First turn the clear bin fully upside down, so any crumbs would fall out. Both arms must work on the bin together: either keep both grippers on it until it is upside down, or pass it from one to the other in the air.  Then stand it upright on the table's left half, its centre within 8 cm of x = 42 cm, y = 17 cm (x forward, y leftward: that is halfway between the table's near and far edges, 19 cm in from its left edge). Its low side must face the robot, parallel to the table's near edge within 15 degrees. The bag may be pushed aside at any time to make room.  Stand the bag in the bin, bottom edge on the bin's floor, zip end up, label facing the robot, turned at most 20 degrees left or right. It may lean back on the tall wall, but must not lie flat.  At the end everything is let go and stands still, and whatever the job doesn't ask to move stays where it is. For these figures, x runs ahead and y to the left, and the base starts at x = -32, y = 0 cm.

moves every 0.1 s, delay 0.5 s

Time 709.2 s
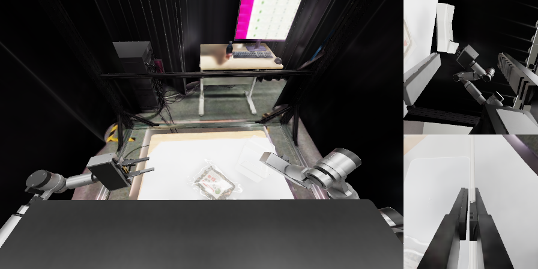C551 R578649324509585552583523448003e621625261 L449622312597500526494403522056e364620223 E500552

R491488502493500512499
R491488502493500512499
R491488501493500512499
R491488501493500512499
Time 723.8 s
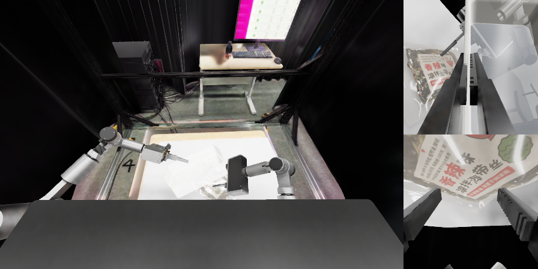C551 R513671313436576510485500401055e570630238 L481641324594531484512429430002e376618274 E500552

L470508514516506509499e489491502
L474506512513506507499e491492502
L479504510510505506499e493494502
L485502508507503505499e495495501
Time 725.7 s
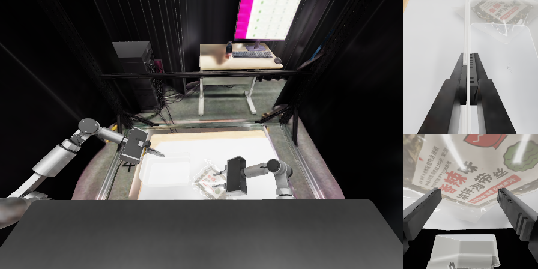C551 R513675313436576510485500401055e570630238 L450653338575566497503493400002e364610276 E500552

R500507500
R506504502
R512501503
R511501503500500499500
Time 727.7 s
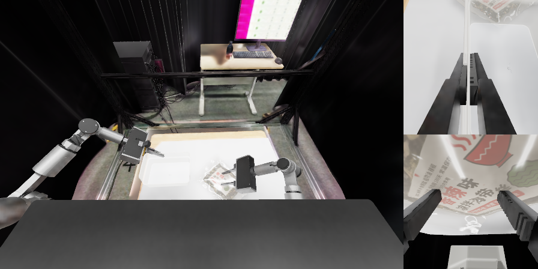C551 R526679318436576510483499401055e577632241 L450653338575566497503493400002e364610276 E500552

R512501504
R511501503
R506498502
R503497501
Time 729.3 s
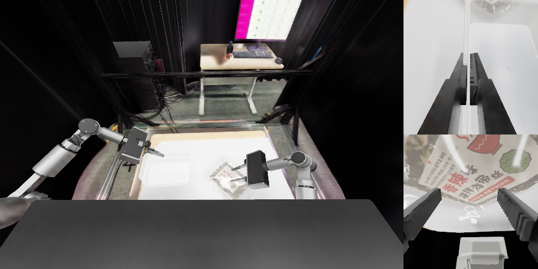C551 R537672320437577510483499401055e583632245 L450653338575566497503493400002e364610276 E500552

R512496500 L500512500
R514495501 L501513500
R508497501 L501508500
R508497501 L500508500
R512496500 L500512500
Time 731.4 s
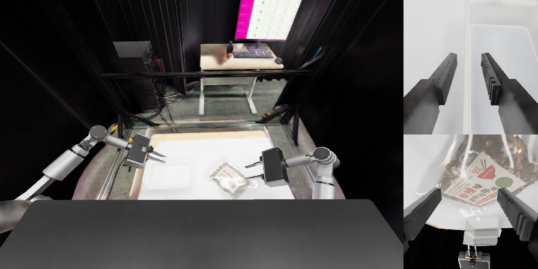C551 R554666321437577511482499402055e593632249 L449665339575566498503493400030e366613275 E500552

hold
R504495500 L500494500
R508491500 L500488500
R509489501 L500485500
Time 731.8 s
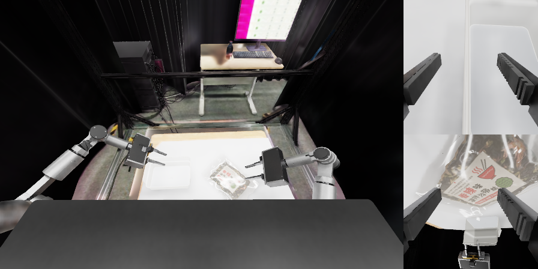C551 R554666321437577511482499402055e593632249 L449665339575566498503493400055e366613275 E500552

R510489501 L500485500
R510489500 L500485500
R510489500 L500486500
R506493500 L500490500
R506493501 L500490500
R508490500 L499487500
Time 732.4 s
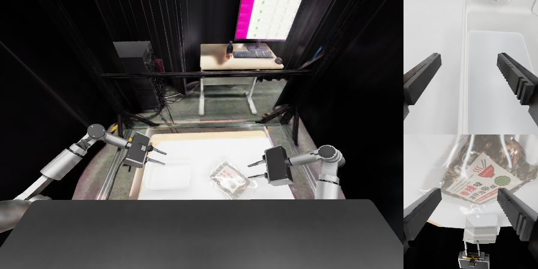C551 R557663321437577510483499401055e595632250 L450661338576565498503492400055e366612275 E500552

R510489500 L499485501
R510489500 L500485500
R510489501 L500485500
R510490501 L500485500
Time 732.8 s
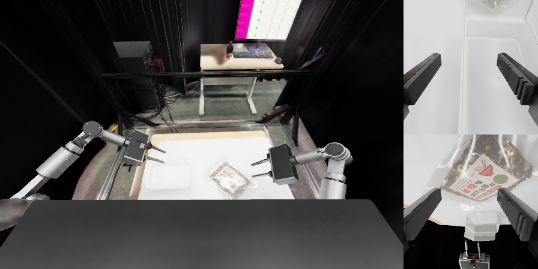C551 R560659321437577510483499401055e597631252 L450656338576565497503492400055e364611276 E500552

R506493500 L500490501
R502497500 L500496501
hold
hold
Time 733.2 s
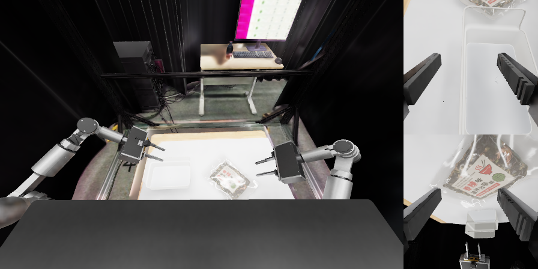C551 R564655321436577510483499401055e599630255 L450650338576565497503492400055e363609277 E500552

hold
L502500501499499500500e502501501
L510504505496497499500e510504504
L520508510492493499500e520507510
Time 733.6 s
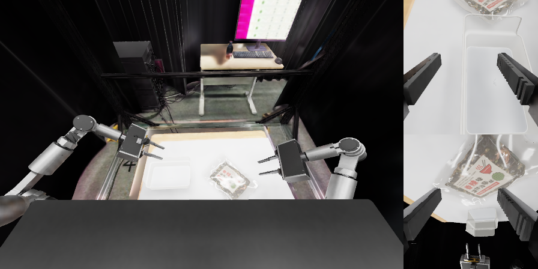C551 R566653321437577511483499401055e601630256 L450647338576565497503493400055e363608278 E500552

L531510514487490500500e530509514
L541512515484488500500e539509518
L549512514483487501500e545507519
L556511511481487502500e550504519
L561508507481488502500e554500520
L564505503482489503500e555497518
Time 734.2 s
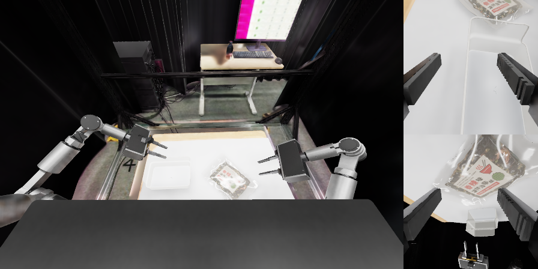C551 R566653321437577511483499401055e601630256 L455650341576565497511483402055e369610280 E500552

L563503499483489505500e555493515
L559499496485491505500e552490513
L553497494488493505500e546488510
L544495493491494505500e538488507
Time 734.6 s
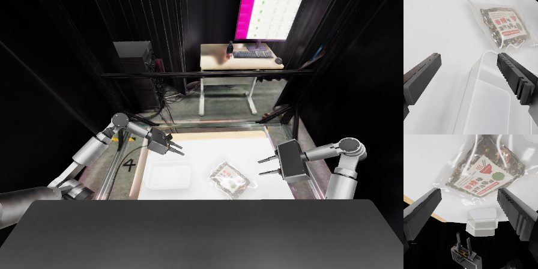C551 R566653321437577511483499401055e601630256 L476656346575566494531457415055e388613288 E500552

L533495493494495504500e528490504
L519497496496497502500e516494502
L507498499e507496501
hold
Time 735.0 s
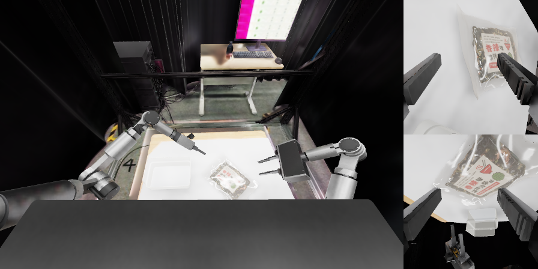C551 R566653321437577511483499401055e601630256 L502657345572569489546441434055e409610294 E500552

hold
hold
hold
L499506500
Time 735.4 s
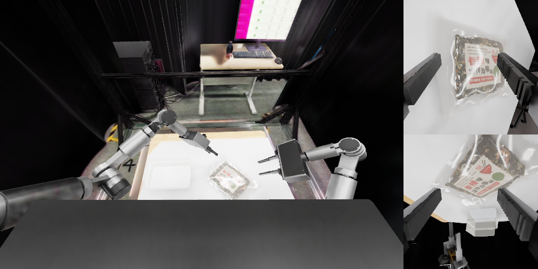C551 R566653321437577511483499401055e601630256 L514656343569571486553438442055e420607296 E500552

L498512501
L498513501
L499512501
L499513501500499500500
L498513501
L498513500
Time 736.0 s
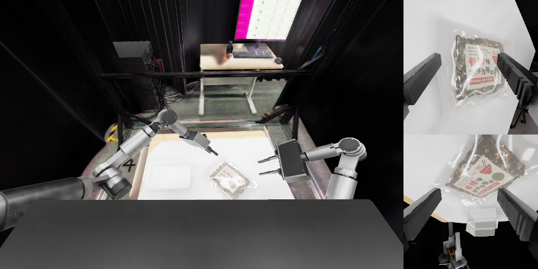C551 R566653321437577511483499401055e601630256 L514657343569571487553438442055e421607296 E500552

L499513501500499500500
L499513501
L498513501
L498513501500499500500
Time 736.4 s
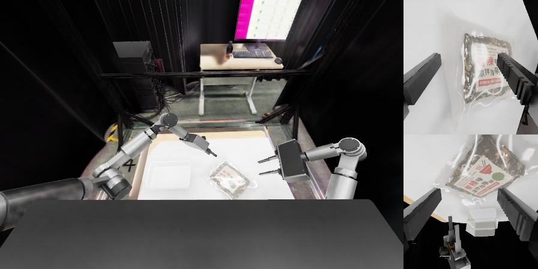C551 R566653321437577511483499401055e601630256 L513663344569571487553438443055e421608295 E500552

L499513501
L499509500
L499505500
L502505498
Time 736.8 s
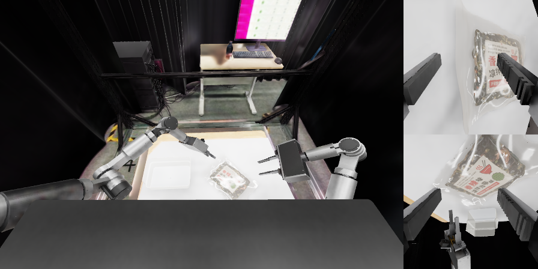C551 R566653321437577511483499401055e601630256 L511669345569571488554438443055e421608294 E500552

L504507495
L507505493
L507503493
L508501492
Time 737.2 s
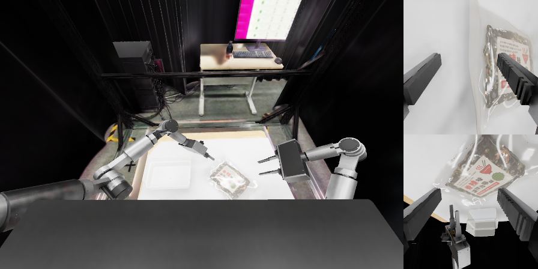C551 R566653321437577511483499401055e601630256 L511674345569572489555438444055e421609294 E500552

L508500492
L505500494
L504500495
L505500495
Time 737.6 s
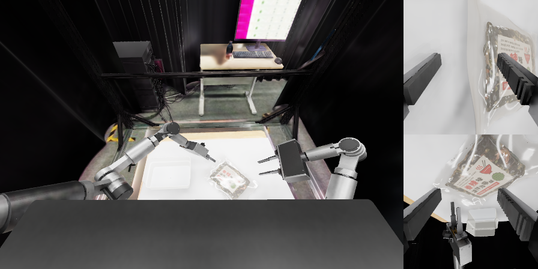C551 R566653321437577511483499401055e601630256 L513676343569571489555438444055e422610293 E500552

L505499495
L503499497
L501499498500499500460
L501499499500499500460
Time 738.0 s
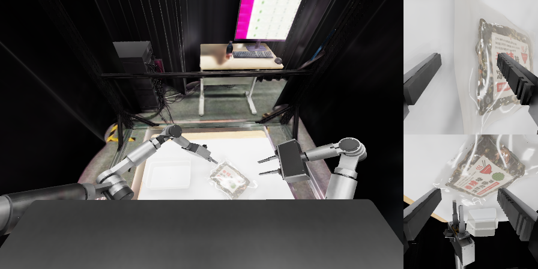C551 R566653321437577511483499401055e601630256 L515676341569571489555438444055e423611291 E500552

L501500499500500500460
L500499500500500500468
L500493500500500500482
L500488499500500500495
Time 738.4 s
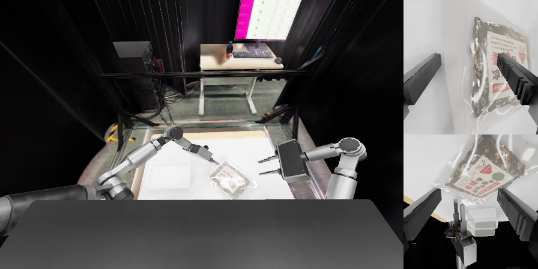C551 R566653321437577511483499401055e601630256 L517676339569571489555438444050e423612290 E500552

L500486500
L500486500
L500491500
L500496500
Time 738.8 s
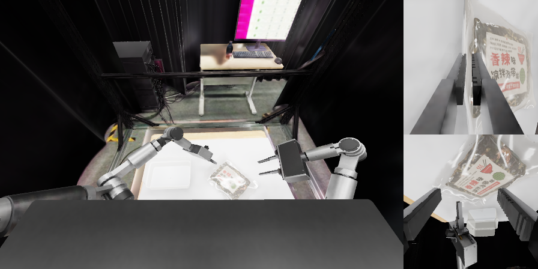C551 R566653321437577511483499401055e601630256 L517675339569571490555438444004e423613289 E500552

hold
hold
hold
L503489501502503500499e502495504
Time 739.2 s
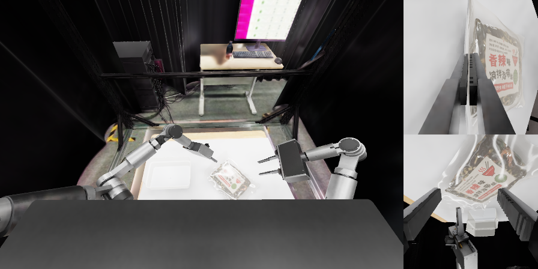C551 R566653321437577511483499401055e601630256 L518670338570571490555438444002e423613289 E500552

L510460502507509500499e507485514
L517424501513517501499e512471525
L517399495518523503499e517457532
L511389486523527506499e520447534
L501393478525528509499e521441530
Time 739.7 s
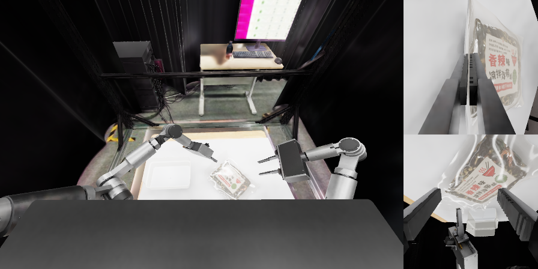C551 R566653321437577511483499401055e601630256 L518669338569571489555438444002e423611291 E500552

L491405474526527511499e521440524
L486422476525523512499e518446517
L485443481521517511499e514456510
L489466488513510507499e508473505
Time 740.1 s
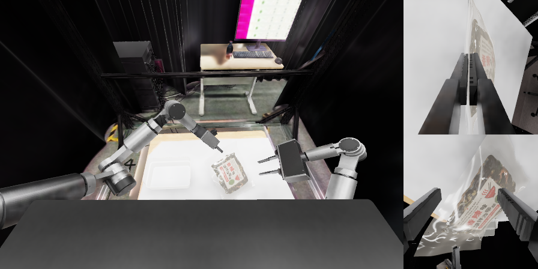C551 R566653321437577511483499401055e601630256 L523636337563576486538454420002e428599300 E500552

L496487495505503502499e502490502
L500498499
hold
hold
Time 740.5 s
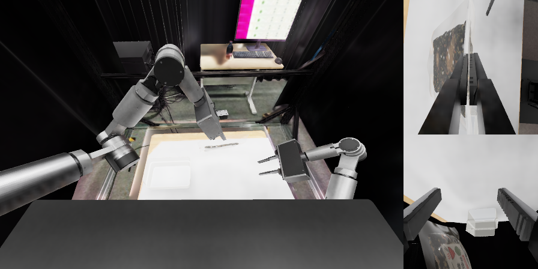C551 R566653321437577511483499401055e601630256 L519600327546589496509491401002e435578309 E500552

hold
hold
L492499501e495501502
L472498502497500499499e479507506
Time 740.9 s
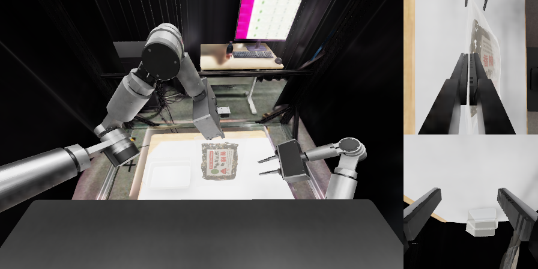C551 R566653321437577511483499401055e601630256 L517594324542591500503499400002e437572310 E500552

L446497503495500498499e461514509
L424496504495500498499e446518508
L411497501e437519505
L407499498501500500499e434518500
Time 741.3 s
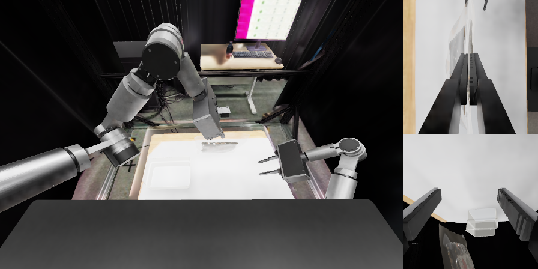C551 R566653321437577511483499402055e601630256 L517594324542591501503499400002e435572311 E500552

L413502495504500501499e439514495
L429503493505499503499e451510493
L456503494504499503499e470504495
L484501498e488501498
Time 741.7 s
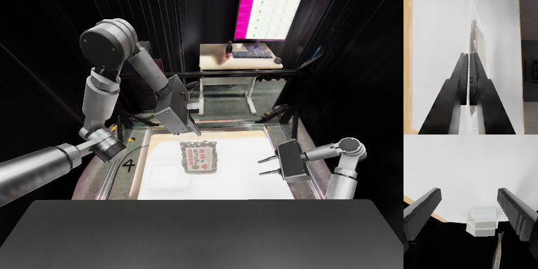C551 R566653321437577511483499401055e601630256 L492592325545589496502494400002e419577313 E500552

L497500500
hold
hold
hold
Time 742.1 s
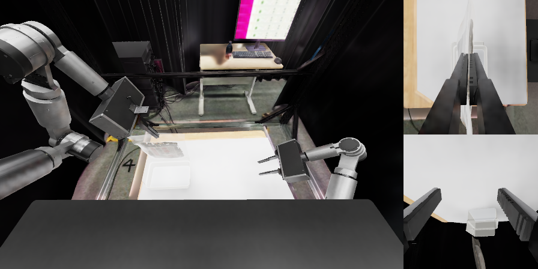C551 R566653321437577511483499401055e601630256 L459593323542591501503499400002e397583312 E500552

hold
hold
hold
hold
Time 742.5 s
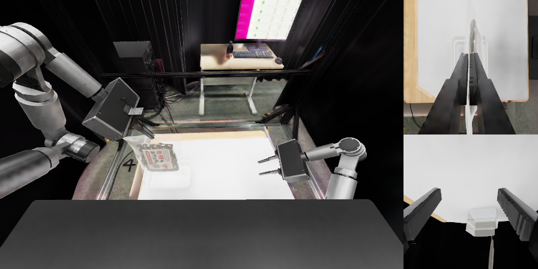C551 R566653321437577511483499401055e601630256 L456593323542591502503500400002e394583312 E500552

hold
hold
hold
L500505502
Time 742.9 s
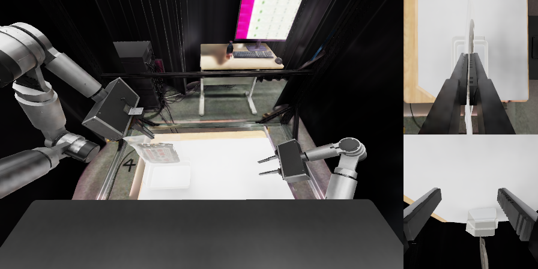C551 R566653321437577511483499401055e601630256 L456593323542591502503500400002e394583312 E500552

L500511504
L500511503
L500510504
L500512505
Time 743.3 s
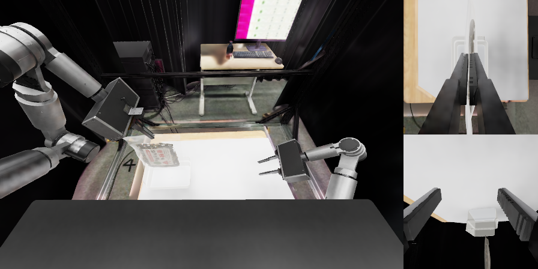C551 R566653321437577511483499401055e601630256 L456593323542591502503500400002e394583311 E500552

L499513505
L499512505499501500499
L500511507
L500510509
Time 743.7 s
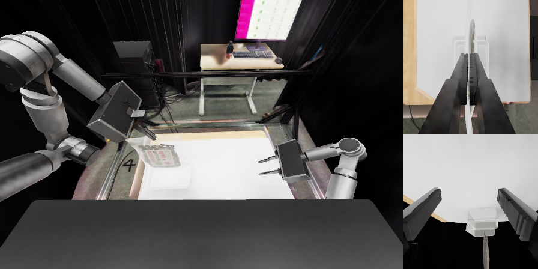C551 R566653321437577511483499401055e601630256 L457597324542591501503500400002e394586310 E500552

L499510510
L499509509
L500509509
L500510510
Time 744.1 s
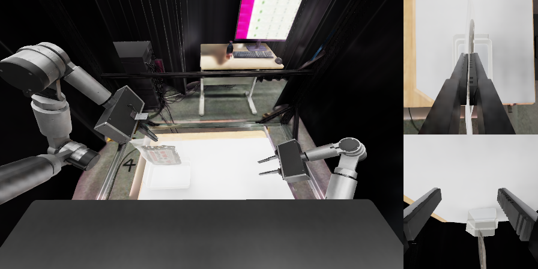C551 R566653321437577511483499401055e601630256 L457602327542591500502499400002e393589308 E500552

L500510510
L500509510
L499509509
L499508509
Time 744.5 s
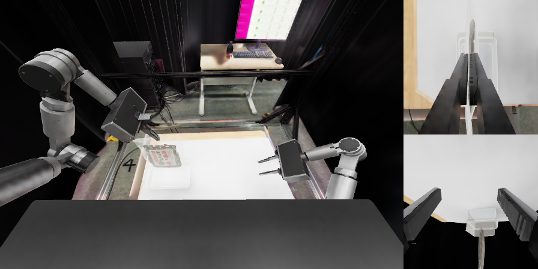C551 R566653321437577511483499401055e601630256 L457606331543591500502499400002e392591307 E500552

L500508508
L500507507
L500506506
L500503504
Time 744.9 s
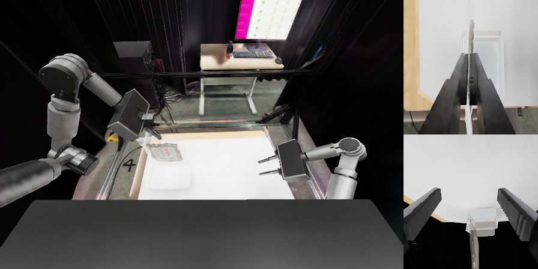C551 R566653321437577511483499401055e601630256 L457610335543590500502499400002e391593306 E500552

L500504503
L500505504
L500505504
L500505503
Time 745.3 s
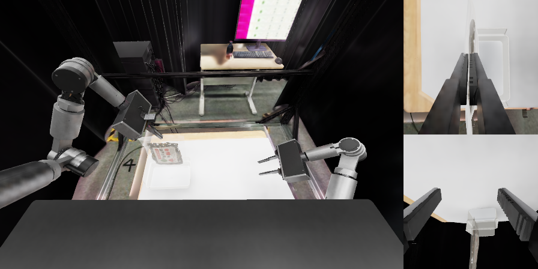C551 R566653321437577511483499401055e601630256 L457613338543590500502499400002e391594305 E500552

L499505502
L499504502
L500503502
L500503502
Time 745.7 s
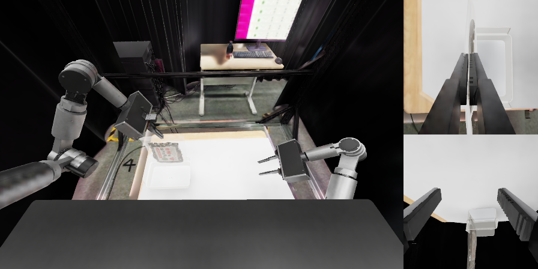C551 R566653321437577511483499401055e601630256 L457615340543590500502499400002e390594305 E500552

L500503502
L500503502
L500503502
L500504501
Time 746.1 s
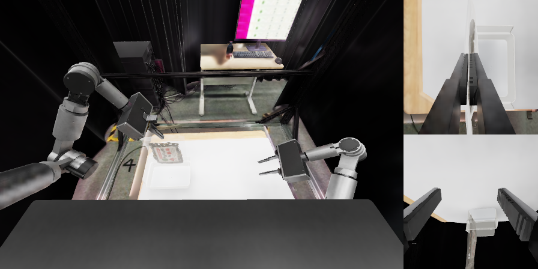C551 R566653321437577511483499401055e601630256 L456617341543590500502499400002e390595305 E500552

L500504500
L500504500
L500504501
L500503501
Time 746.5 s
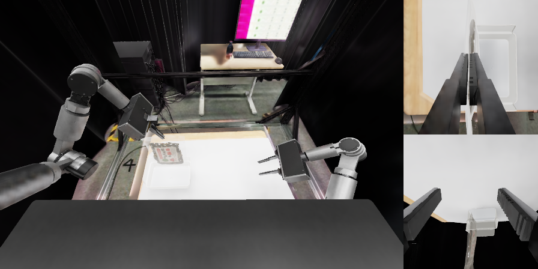C551 R566653321437577511483499401055e601630256 L456619342543590500502499400002e390596304 E500552

hold
hold
hold
hold
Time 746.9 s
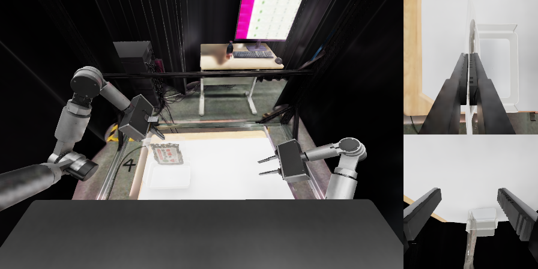C551 R566653321437577511483499401055e601630256 L456621342543590500502499400002e390596304 E500552

L500500500500500500540
L500500500500500500540
L500500500500500500535
L500500500500500500522
L500500500500500500509
